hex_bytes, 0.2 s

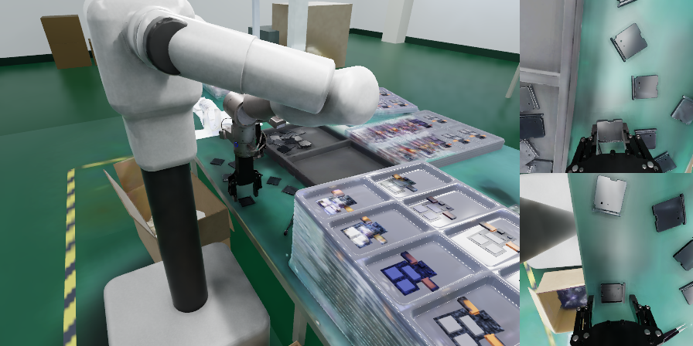R -46 516 724, -1 100 0, 92 1 39, 55. L -16 511 955, 10 99 -11, -76 0 -65, 35. Camera 545, 0 52 85, 100 1 0

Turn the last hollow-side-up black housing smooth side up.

80080B8007FC7F87ED3968058078897F86F27BFA7A
